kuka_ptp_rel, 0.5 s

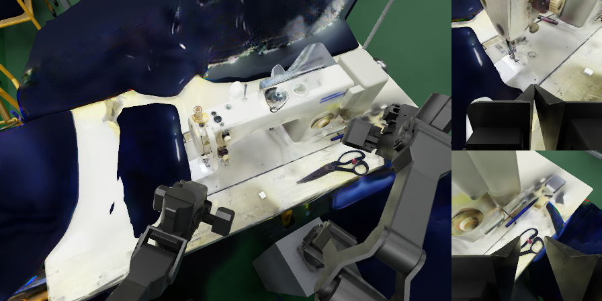R joints -65 61 48 -43 -9 -12, 139 -473 153, 37 -46 -81, -78 -63 0, 32. L joints -48 83 33 10 1 0, 248 -50 69, 50 -58 -64, -75 -66 1, 0. Camera 45 -3 718, 40 -21 -89, -47 -88 0

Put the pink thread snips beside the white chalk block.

L: PTP_REL {A1 -15.71, A2 25.17, A3 14.44, A4 20.27, A5 -12.76, A6 -6.01}
